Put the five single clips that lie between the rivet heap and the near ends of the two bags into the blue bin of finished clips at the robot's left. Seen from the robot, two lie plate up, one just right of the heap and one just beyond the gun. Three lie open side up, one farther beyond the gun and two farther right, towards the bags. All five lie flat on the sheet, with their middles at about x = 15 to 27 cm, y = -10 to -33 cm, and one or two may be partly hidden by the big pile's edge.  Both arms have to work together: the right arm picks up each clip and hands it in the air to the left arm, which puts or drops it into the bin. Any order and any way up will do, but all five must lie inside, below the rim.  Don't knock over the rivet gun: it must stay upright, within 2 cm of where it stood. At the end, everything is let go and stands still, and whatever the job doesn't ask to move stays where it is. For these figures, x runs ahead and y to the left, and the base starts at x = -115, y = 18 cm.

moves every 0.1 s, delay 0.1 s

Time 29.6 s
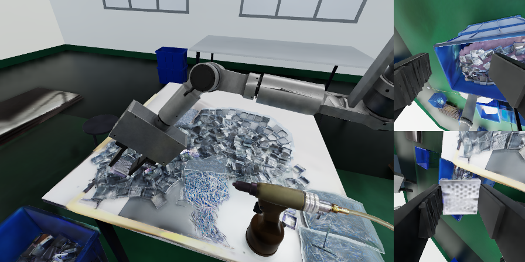C536 R455588332436577500577564502040e572531313 L313622302501592462546534582072e323562263 E500536

L550511552515504493500e505499513
L565508557517504490500e505498514
L580503557517503487500e506496516
L594497553515501484500e507495517
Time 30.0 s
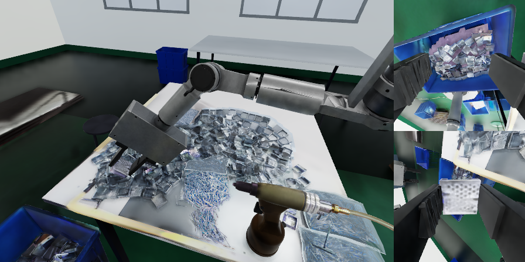C536 R455588332436577500577564502040e572531313 L341626327514598485552505585072e326562269 E500536

L604491545513500481500e508494518
L611484533510498478500e508494516
L613476520506496476500e508492516
L610471507502495476500e508491515
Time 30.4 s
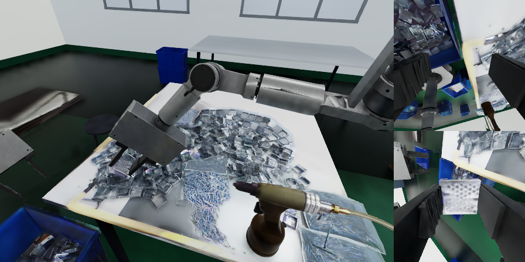C536 R455588332436577500577564502040e572531313 L389620343546589501545475586072e329559276 E500536

L604467497497493476500e508490514
L595466488493492476500e507490513
L583465484490491478500e507490511
L570466482487491480500e506490510
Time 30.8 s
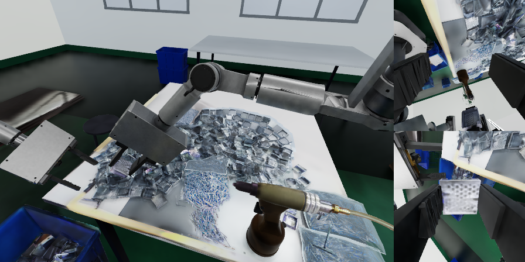C536 R455588332436577500577564502040e572531313 L432605339574567503523471593072e332555281 E500536

L557469484486491482500e506491508
L546473486485490484500e505492507
L536478488486491488500e504492505
L525483491488493491500e503494505
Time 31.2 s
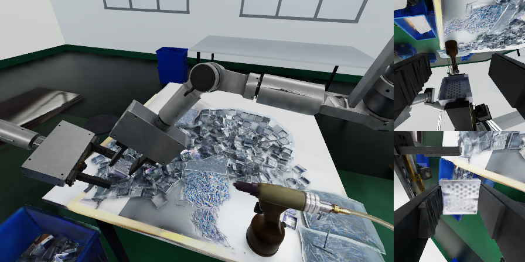C536 R455588332436577500577564502040e572531313 L451594334587549502505487599072e334552284 E500536

L517488495491495493500e502496503
L509494497495498497500e502498502
L503498499e501499501
hold
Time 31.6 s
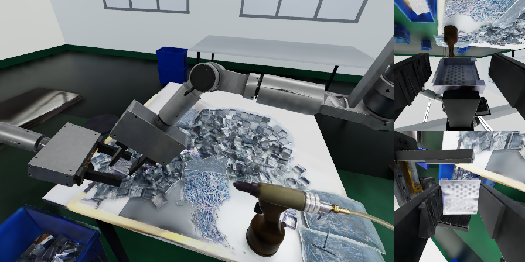C536 R455588332436577500577564502040e572531313 L458590332591542502498499600072e335550285 E500536

hold
hold
hold
L500500500500500500460
L500500500500500500460
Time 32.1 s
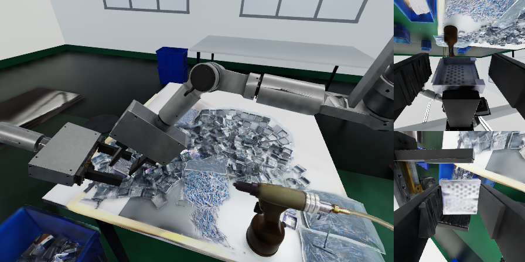C536 R455588332436577500577564502040e572531313 L458590332591542502498499600047e335550286 E500536

L500500500500500500484
L500500500500500500490
L500500500500499500491
L500500500500500500491
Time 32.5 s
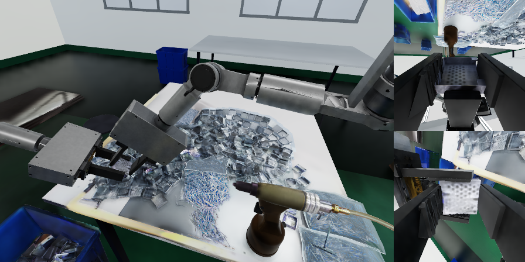C536 R456588332436577500577564503040e572531313 L458590332591542503498498600040e335550286 E500536

R500500500500500500519
R500500500500500500519
R500500500500500500505
hold
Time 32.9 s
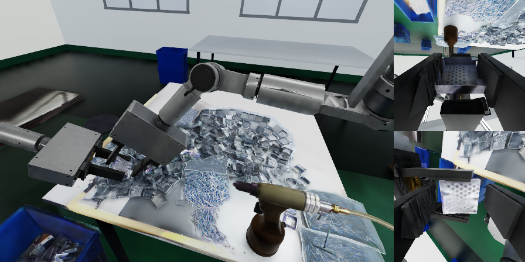C536 R456588332436577500577564502059e572531313 L458590332591542502498499600040e335550285 E500536

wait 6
L497507501500500501490e499500498
L487526502501500505490e498501497
L474551502503500510490e496501494
L461573498504502514490e495502492
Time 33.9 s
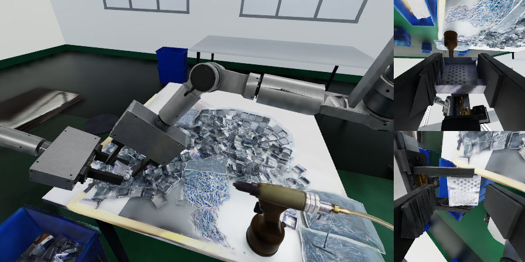C536 R456588332436577500577564502059e572531313 L453601332587549503499496600040e334550284 E500536

L446591490504505518490e494502491
L432600479504507521490e494501490
L419603464502510523490e493500488
L409599448500514524490e493499488
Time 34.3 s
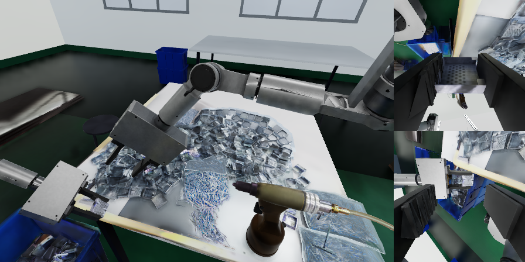C536 R456588332436577500577564502059e572531313 L424642324569573498513490599040e331550280 E500536

L403589436498516523490e494498489
L402574427496518521490e494497489
L404557423494519518490e495497490
L413541424492518515490e496496492
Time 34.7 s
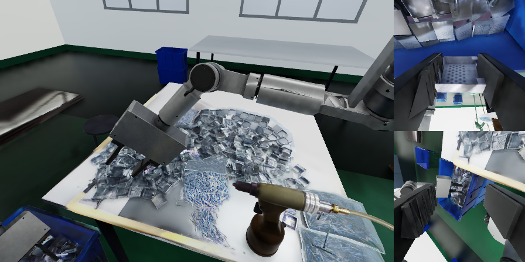C536 R456588332436577500577564502059e572531313 L383675294540589480542502591040e329550276 E500536

L427526435492515511490e497497494
L446514450494512508490e498497495
L468506469496507505490e498498496
L488502488498502501490e499499499
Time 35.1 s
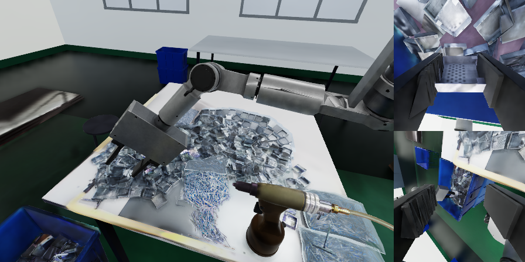C536 R455588332436577500577564502059e572531313 L358682272523591466557516581040e328548273 E500536

L498501497
hold
hold
hold
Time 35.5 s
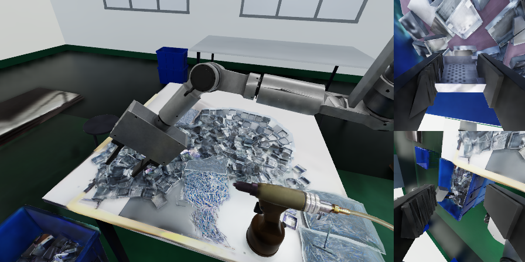C536 R456588332436577500577564502059e574531314 L358682272523591466557516581040e328548273 E500536

R507505504499501499500e504500502
R524517515498507495500e513500505
R547532529496514491500e524500508
R570545539493519488500e535499510
R592555542491524485500e542499510
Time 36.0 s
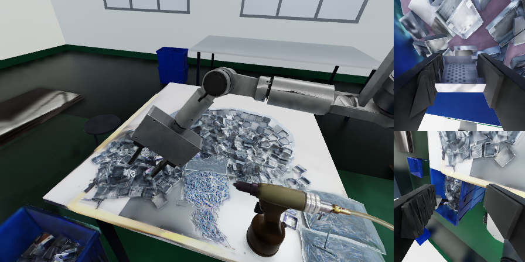C536 R474600343446584506582554483059e583531316 L358683272523591466557516581040e328548273 E500536

R611561541490529482500e549499508
R623561532489531482500e552499505
R630559519489532482500e554499501
R628554505490531482500e550499498
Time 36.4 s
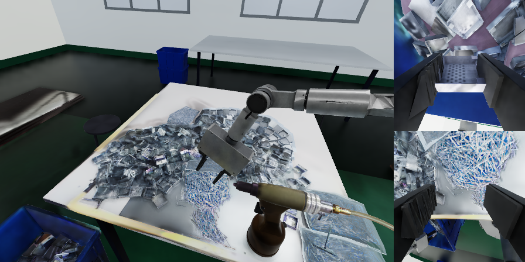C536 R526627356475596509574525438059e603530318 L358682272523591466557516581040e328548273 E500536

R618544495491529484500e546499495
R601534487492525487500e538499493
R575524484494519490500e528499494
R544514489496511494500e516500496
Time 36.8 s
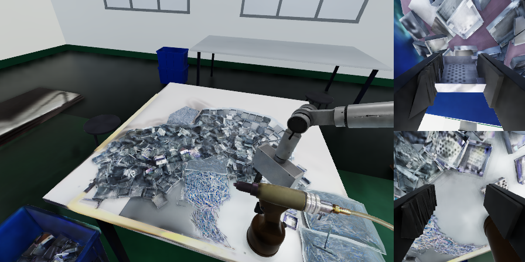C536 R571643352498600502548503412059e619530316 L358682272523591466557516581040e328548273 E500536

R516505497498504498500e506501499
R503501499
hold
hold
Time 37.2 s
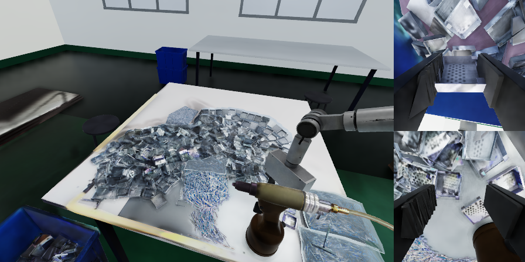C536 R574644351500600500545501411059e622530316 L358682272523591466557516581040e328548273 E500536

hold
R501503501500504500462 L500499500500500500533
R502507502500509500462 L500499500500500500533
R502510501500508500488 L500499500500500500512
R502510500500505500500 L500498500
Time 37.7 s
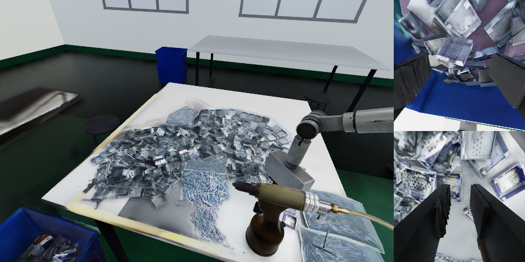C536 R575647351499600500537501407023e622531316 L358682272523591466557516581073e328548273 E500536

R501510500
R500510500
R500509499 L500499500
R500508499 L500498500
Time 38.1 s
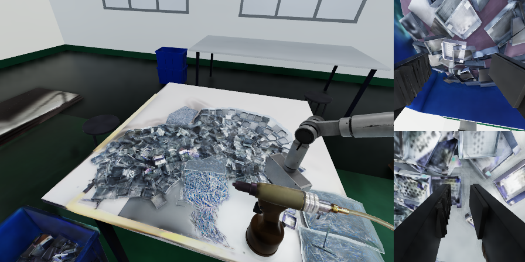C536 R575651351499600500535501406023e621533317 L358682272523591466557516581073e328548273 E500536

R500506500 L500498500
R500504500
R500502500500500500478
R500501500500500500478
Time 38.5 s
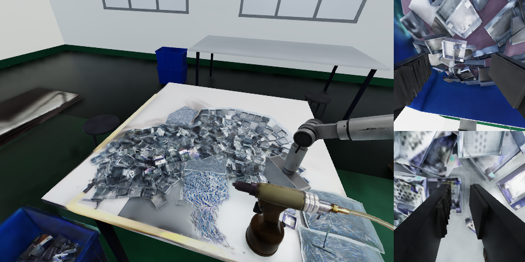C536 R575653351499600500535500406001e621535317 L358682272523591466556516581073e327547272 E500536

hold
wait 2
R500494499 L500495500
R500488498 L500491500
R500486499 L500491501
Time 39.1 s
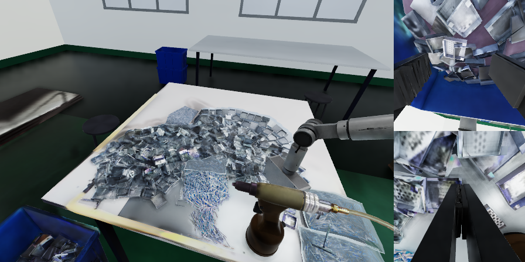C536 R575651351500600500535500406001e621534317 L358680272523591466556516581073e327546272 E500536

R500486500 L500491501
R500486500 L500490500
R499486500 L500490500
R499492500 L499495501
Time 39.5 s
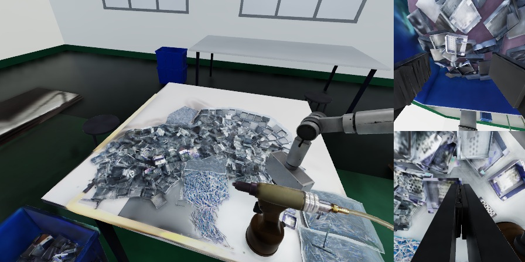C536 R575645350500600500535501406001e622531316 L358675272523591466556516581073e327544270 E500536

R500498500
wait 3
R493498502501498501500e497500501
R475493506502493503500e491500502
R453486510504486506500e483501504
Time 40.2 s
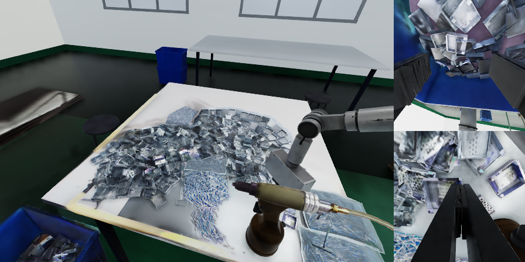C536 R571643351498600501539502408001e620530316 L358675272523591466556516581073e326543269 E500536

R431479511506480510500e476501506
R414471509507476512500e470502506
R401464503508472513500e464503505
R392458495509470515500e460502504
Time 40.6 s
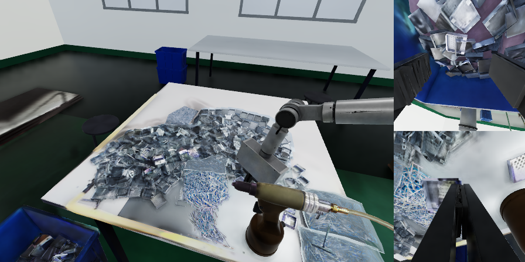C536 R535631355479598508568520429001e608530318 L358675272523591466556516581073e326543269 E500536

R390454485510469516500e458502501
R394451476511470516500e459502499
R401449470510472515500e460503497
R412450466509474515500e462503495
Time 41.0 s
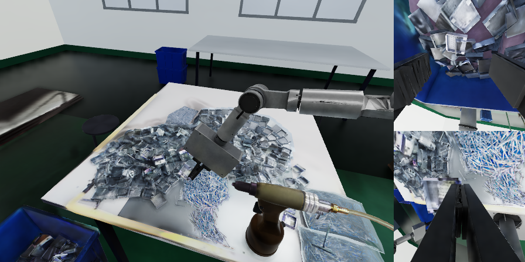C536 R489610347453588507583547470001e592532318 L358675272523591466556516581073e326543269 E500536

R424455464509477514500e467502494
R441462467507482511500e472502494
R458471475505488508500e479501495
R476483484503493505500e487500497
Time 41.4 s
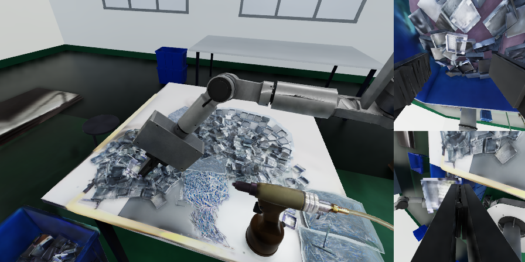C536 R463594333438578501578562499001e580532316 L358675272523591466556516581073e326543269 E500536

R491495494501497502500e495500499
R498499499
hold
hold
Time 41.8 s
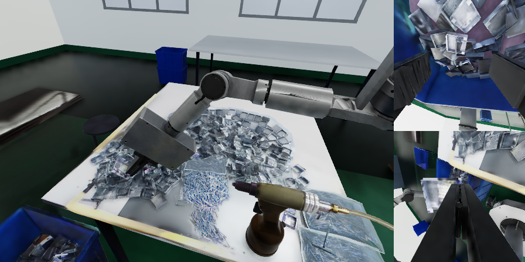C536 R460592332436577500577564502001e578532315 L358675272523591466556516581073e326543269 E500536

hold
L508499507501498499500e500501501
L530495527504493496500e501504503
L558487551506487492500e502507506
L581474570507482487500e504510510
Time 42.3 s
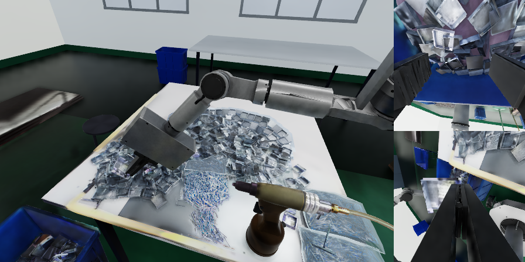C536 R460592332436577500577564502001e578532315 L370672283531591473547510588073e327544270 E500536

L599456581507480482500e505511513
L609435583506479478500e507510516
L612414577504480475500e508509517
L607398563500483474500e509507518
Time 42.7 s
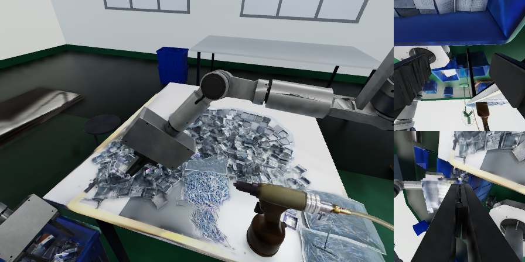C536 R460592332436577500577564502001e578532315 L415646318564577496516492598073e329548276 E500536

L597390545497487474500e510505518
L581391528496492475500e510503517
L562403513496496479500e509500514
L542425504496498485500e506499510
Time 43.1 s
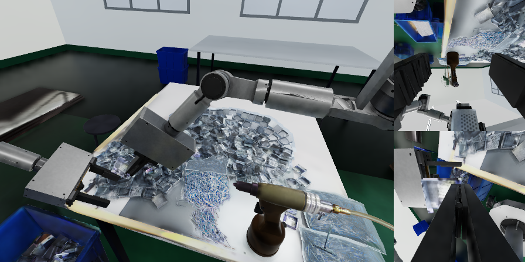C536 R460592332436577500577564502001e578532315 L451601332587549503498497600073e333550283 E500536

L524454500498499491500e504499506
L509483500500500497500e501500502
L501497500
hold
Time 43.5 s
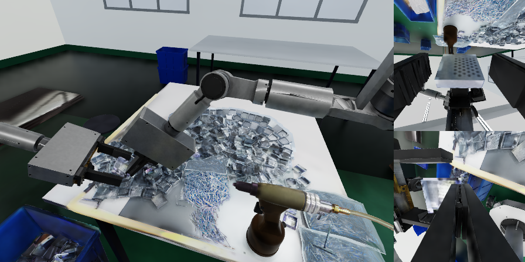C536 R460592332436577500577564502001e578532315 L458590332591542503498499600073e334550285 E500536

hold
hold
L500500499500500500460
L500500499500500500460
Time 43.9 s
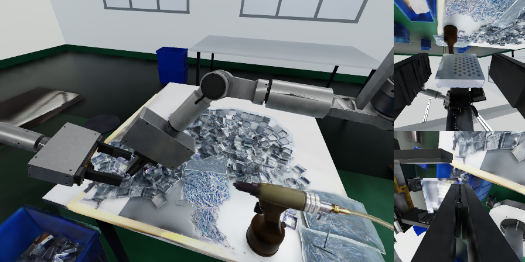C536 R460592332436577500577564502001e578532315 L458590332591542503498499600047e334550285 E500536

L500500500500500500483
L500500501500500500490
L500500500500500500491
L500500499500500500491
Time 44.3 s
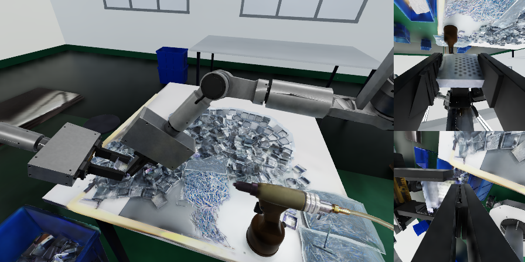C536 R460592332436577500577564502001e578532315 L458590332591542502498499600040e334550285 E500536

R500500500500500500540
R500500500500500500540
R500500500500500500521
hold
hold
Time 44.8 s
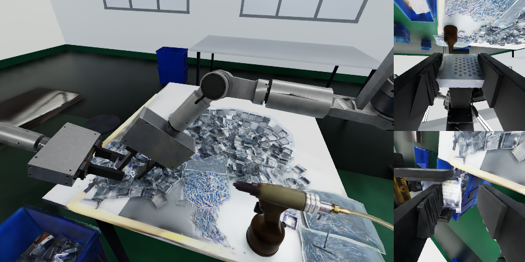C536 R460592332436577500577564502043e578532315 L458590332591542502498499600040e334550285 E500536

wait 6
L496511501500500502490e499500499
L483541501502500508490e498501496
L463578496504502516490e495502493
L442607484505505522490e494503490
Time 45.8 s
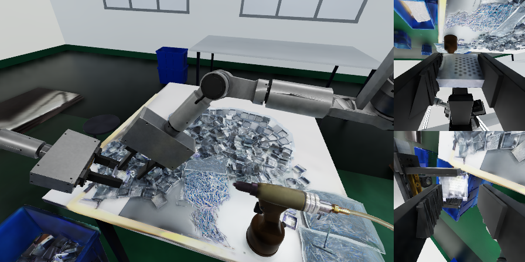C536 R460591332436577500577564502043e578532315 L450607332585553503500494600040e334550284 E500536

L421623468504510526490e493502488
L403626445501515529490e493501487
L392616425499519529490e492499486
L388595411496522526490e493498487
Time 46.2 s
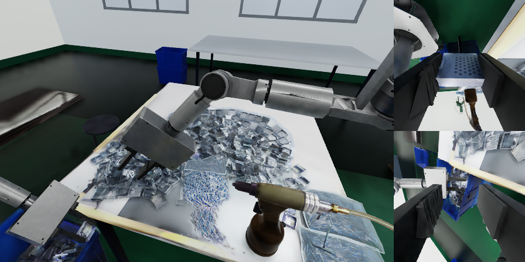C536 R460591332436577500577564502043e578532315 L410659310555583491525494597040e331551279 E500536

L392571406493523522490e494497488
L405547411491522517490e495497490
L427527427492518511490e496497493
L457512455495510506490e498497496
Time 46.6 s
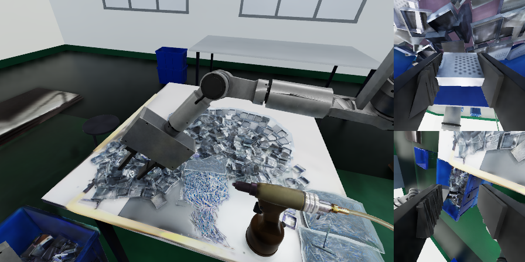C536 R460591332436577500577564502043e578532315 L370682273526591468555514583040e328550274 E500536

L484503482498503502490e499499499
L498500497
hold
hold
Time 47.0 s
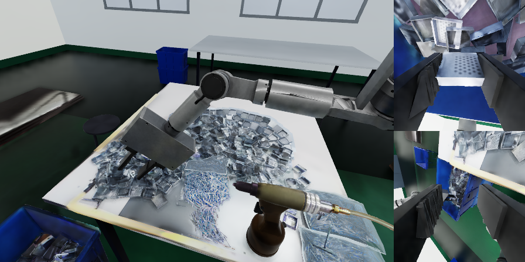C536 R460591332436577500577564502043e579532316 L366682269523591466557516581040e328549273 E500536

hold
R511507508500501498500e505499501
R543526528501505492500e521498505
R584549548502510484500e541497509
R623566557501514479500e558496508
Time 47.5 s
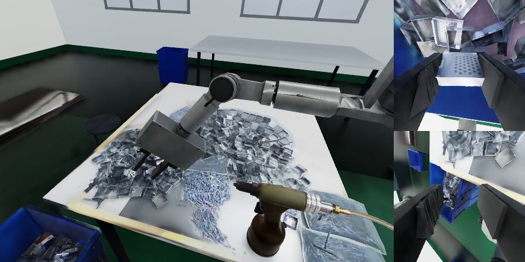C536 R478602343446584506584554497043e587531317 L366682269523591466557516581040e328549274 E500536

R656574552498516476500e570495504
R597543527498510485500e542498500
R603540513497511485500e542498496
R650555502493515479500e560496491
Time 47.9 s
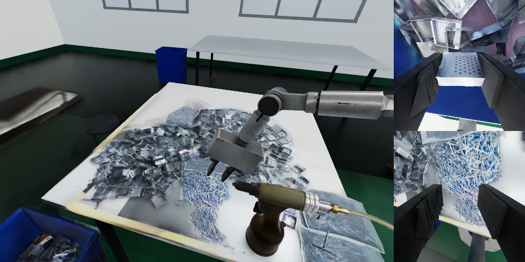C536 R530626356473596510594529480043e609530317 L366682269523591466557516581040e328549273 E500536

R597535498495510486500e538499493
R583526488494510489500e532499491
R599530477492511487500e539498488
R573521480494508491500e528499490
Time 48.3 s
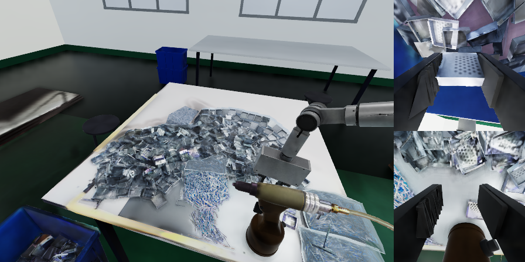C536 R579643352498600503592503461043e625529314 L366682270523591466557515581040e328549274 E500536

R526507492498503497500e511499496
R505501499
hold
hold
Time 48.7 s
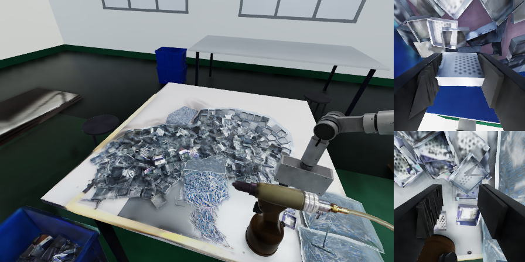C536 R585645349500600500591500459043e630529312 L366682270523591466557515581040e328549274 E500536

hold
R497504501500500500477 L500500500500500500533
R495508502500500500477 L500499500500500500533
R496510502500500500493 L500499500500500500512
R498511501
